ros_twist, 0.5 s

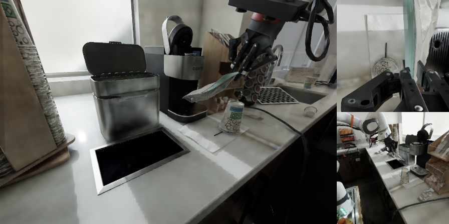R 492 83 248, 32 2 -95, 95 2 32, 17. Camera 265 487 313, 74 -53 -42, -57 -82 3

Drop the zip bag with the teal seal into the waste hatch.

twist: {linear: {x: 0.043, y: 0.135, z: -0.022}, angular: {x: -0.01, y: 0.27, z: -0.03}}
gripper: {position: 0.000}
